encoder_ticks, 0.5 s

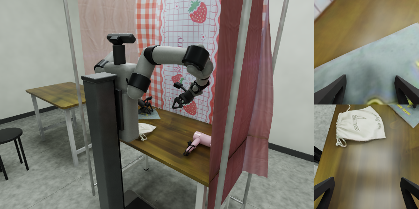R joints -57 95 -73 -129 30 -6 -55, 282 -158 248, -7 69 -72, 100 10 0, 90. L joints -26 38 -29 -50 15 -17 -60, 515 265 19, 30 -70 -64, -92 -39 -1, 63. Camera -639 -755 651, 73 60 -34, 64 -77 0
1397,3128,1216,581,2389,1978,1425,90,1753,2483,1722,1478,2218,1850,1365,63

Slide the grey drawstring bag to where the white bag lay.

1397,3128,1216,581,2389,1978,1425,90,1754,2459,1744,1501,2193,1839,1359,63
